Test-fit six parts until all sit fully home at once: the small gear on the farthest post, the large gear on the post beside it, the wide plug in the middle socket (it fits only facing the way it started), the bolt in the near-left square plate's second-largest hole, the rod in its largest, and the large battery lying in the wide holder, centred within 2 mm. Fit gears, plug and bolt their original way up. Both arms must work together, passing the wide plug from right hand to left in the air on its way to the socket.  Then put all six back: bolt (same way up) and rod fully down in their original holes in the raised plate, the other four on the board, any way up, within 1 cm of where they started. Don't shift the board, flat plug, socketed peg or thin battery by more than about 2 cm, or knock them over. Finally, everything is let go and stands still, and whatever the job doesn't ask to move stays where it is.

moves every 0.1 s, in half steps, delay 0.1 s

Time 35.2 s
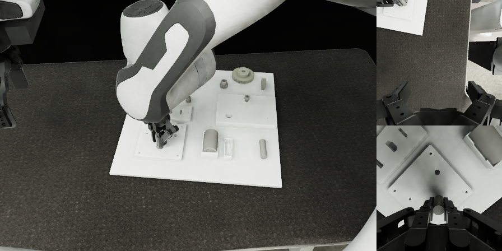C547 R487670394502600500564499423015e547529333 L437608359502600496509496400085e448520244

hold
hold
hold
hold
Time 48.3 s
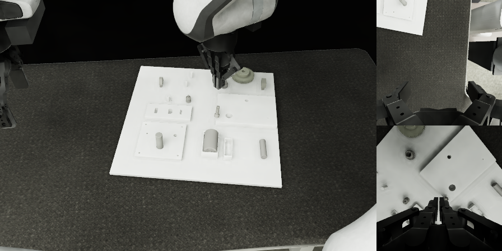C547 R522652423504600499563497423009e560526332 L437608359502600496509496400085e448520244

R500500496498498500515
R500500496498498500506
hold
hold
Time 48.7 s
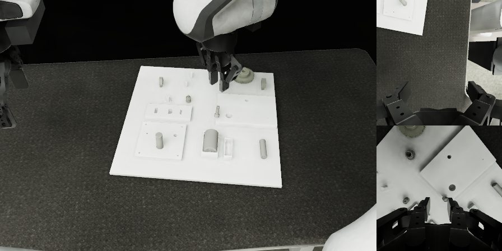C547 R522652423504600499563497423028e560525332 L437608359502600496509496400085e448520244

hold
hold
R504500498
hold
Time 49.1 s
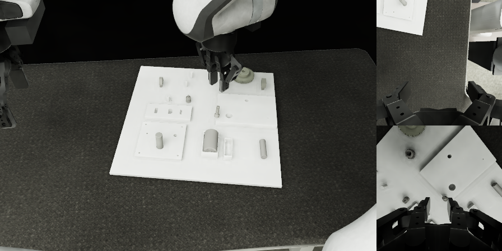C547 R522652422504600498564496423028e560525332 L437608359502600496509496400085e448520244

hold
hold
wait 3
R498502498504494496500
R498506496507488493500
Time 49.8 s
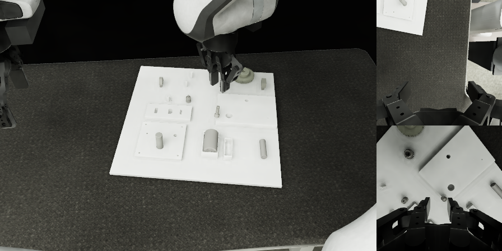C547 R522652422504600498564496423028e560525332 L437608359502600496509496400085e448520244

R499512492513478487500
R497516488519470485500
R495520484525466484500
R496520480527464484500
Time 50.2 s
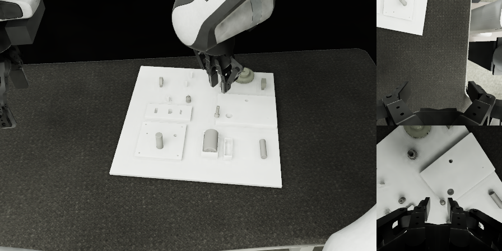C547 R523654422511599504573495432028e559525332 L437608359502600496509496400085e448520244

R498518478529464486500
R498516478531464488500
R500514478531466490500
R498512476529468492500
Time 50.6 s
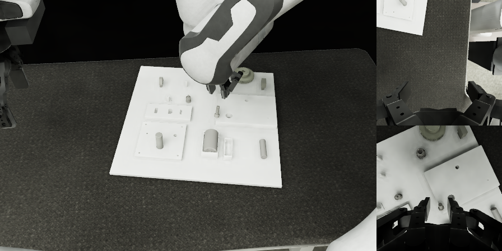C547 R522657421518596520585495448028e557525330 L437608359502600496509496400085e448520244

R498508478522476498500
R496506478520478500500
R494506479522476500500
R493504481520480502500
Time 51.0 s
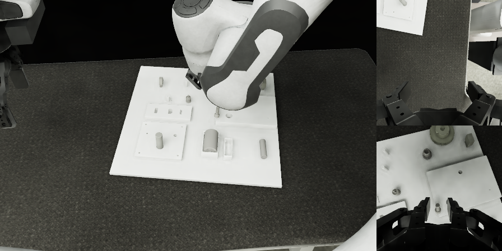C547 R523659419519592534592495462028e556524328 L437608359502600496509496400085e448520244

R492506479518480503500
R490506479516482503500
R491504481512488505500
R491502481505494506500
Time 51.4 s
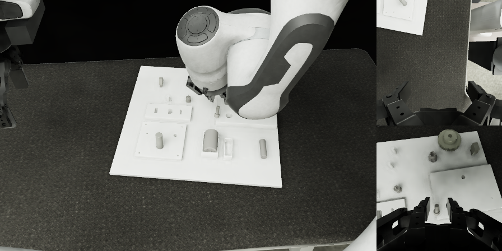C547 R523660418517587546596496473028e556524328 L437608359502600496509496400085e448520244

R489500483502498506500
R491498485499500508500
R491498485499500508500
R491498487499502508500
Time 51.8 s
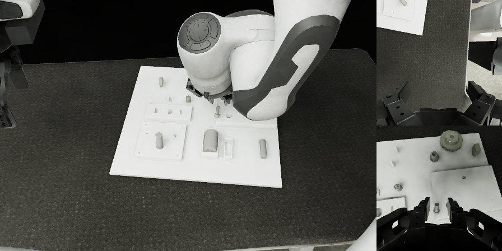C547 R523661418516587546597496474028e555524328 L437608359502600496509496400085e448520244

R495500488
R497500490
R498500494
hold
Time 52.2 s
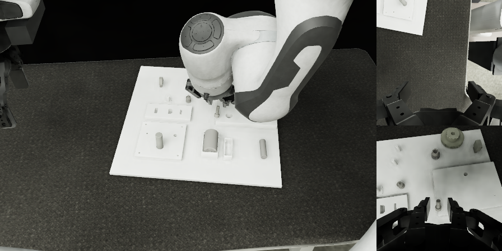C547 R522660416514588546596499473028e555523327 L437608359502600496509496400085e448520244

hold
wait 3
R500512502
R500520502
R500526502
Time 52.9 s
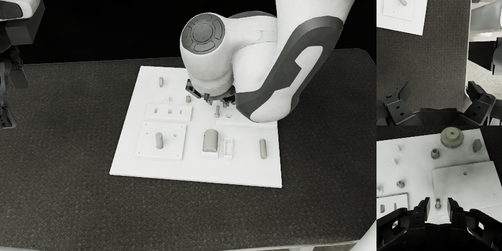C547 R522660416513588546596499473028e555523327 L437608359502600496509496400085e448520244

R498526502
R496530504
R496532506
R493532507
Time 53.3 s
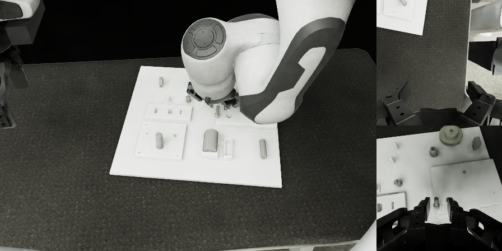C547 R523663415514588546596499473028e555524328 L437608359502600496509496400085e448520244

R493532511
R493530513
R491526515
R491520517
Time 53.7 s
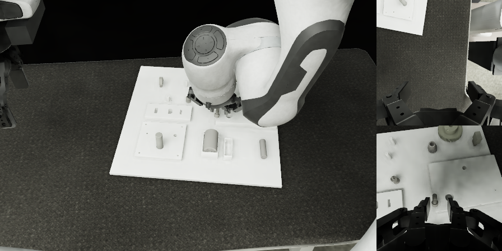C547 R523665414514588546596499473028e554524329 L437608359502600496509496400085e448520244

R491516517
R491514517
R491514515
R491514515
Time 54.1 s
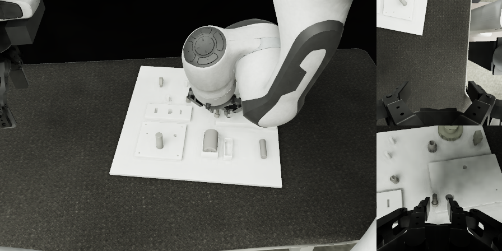C547 R523665415514588546596499473028e554525330 L437608359502600496509496400085e448520244

R493514513
R495510510
R498506506
hold
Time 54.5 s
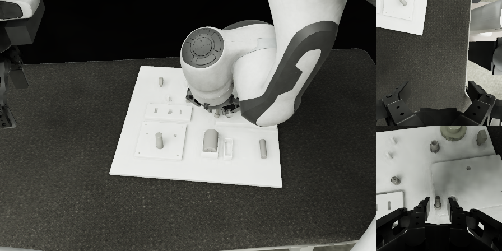C547 R522667416514588546596499473028e553526331 L437608359502600496509496400085e448520244

hold
R500496498
R500496498
R500496498
R502496498
R502496498
R502496498
R502496498
R502496498
R502496498500500498472
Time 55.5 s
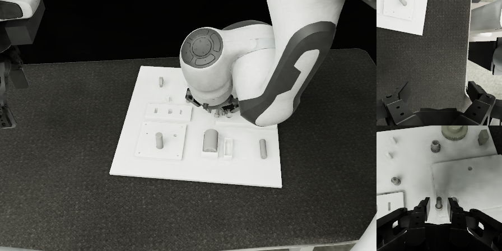C547 R522668417513588546596499473028e553527332 L437608359502600496509496400085e448520244

R502496498500500498472
R502496498500500498475
R502498498500500498485
R502498496500500498493
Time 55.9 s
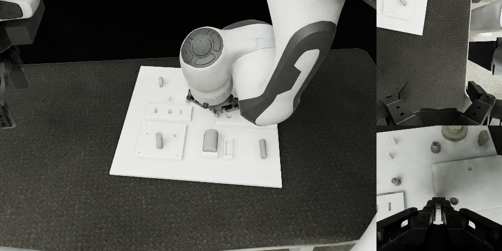C547 R522667417513588546596499473007e553527332 L437608359502600496509496400085e448520244

R502500496500500498493
R502500496500500498493
R502500496
R504500496
R504500498
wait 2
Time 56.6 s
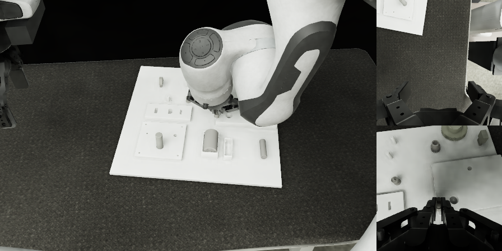C547 R522667416514588546596499473008e553527332 L437608359502600496509496400085e448520244

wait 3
R500488500
R500476500
R502466500496504502493
R504460500490510503493
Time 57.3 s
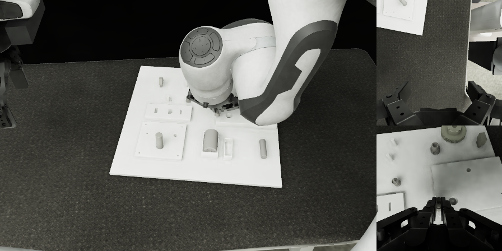C547 R522666417514587547596499473008e553526331 L437608359502600496509496400085e448520244

R508470503479520508493
R512482503471526512493
R518496505465530515493
R517504507465532517493
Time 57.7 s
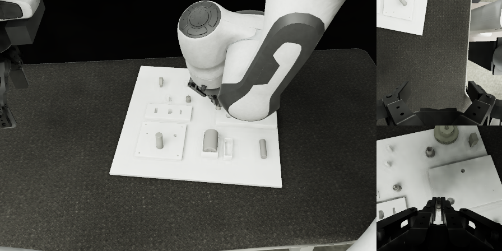C547 R523661417516593534592499461008e556524328 L437608359502600496509496400085e448520244

R515508513464534519493
R510508521466534521493
R504510526466534525493
R502514530468534527493
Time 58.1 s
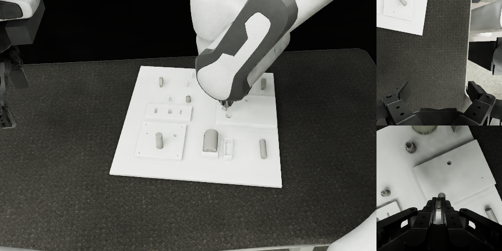C547 R527660417513598517584498446008e559524329 L437608359502600496509496400085e448520244

R499518532468536529493
R499520534469536532493
R497520536471536534493
R497520536473536536493
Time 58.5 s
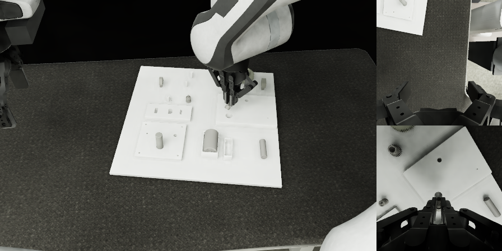C547 R530661418503600500573498432008e562525332 L437608359502600496509496400085e448520244

R497518538475536538493
R497518538475536538493
R497516540477538540493
R495514540479538542493
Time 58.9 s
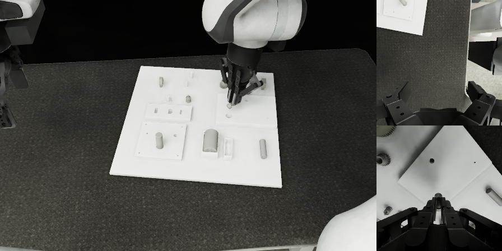C547 R532662419487598488559498419008e567528337 L437608359502600496509496400085e448520244

R495514542483538543493
R497512542484538545493
R499514542486538545493
R499512542488536545493
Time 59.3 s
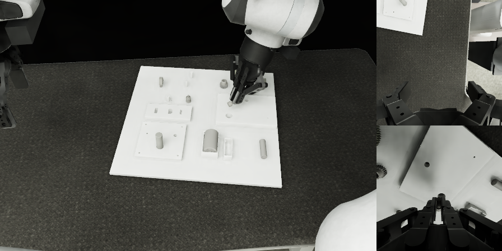C547 R533663421468593483542498409008e573531341 L437608359502600496509496400085e448520244

R497512538491526535493
R493514536496518528493
R489516535498514522493
R487518533500512520493
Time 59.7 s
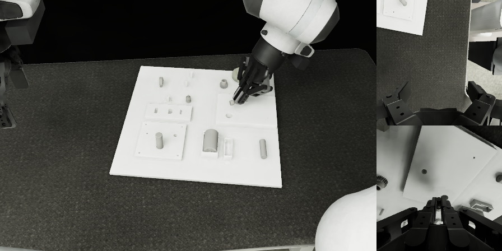C547 R535664422454587483531497405008e578534343 L437608359502600496509496400085e448520244

R489520531501512518493
R493516532503510516493
R495512532503508512493
R495508534505506510493
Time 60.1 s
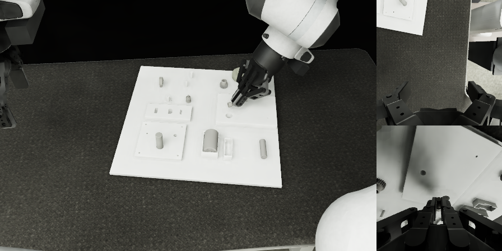C547 R534666422450585482528497404008e579535345 L437608359502600496509496400085e448520244

R493504534505506510493
R493504534505504510493
R495506532505506510493
R498508528503504508493
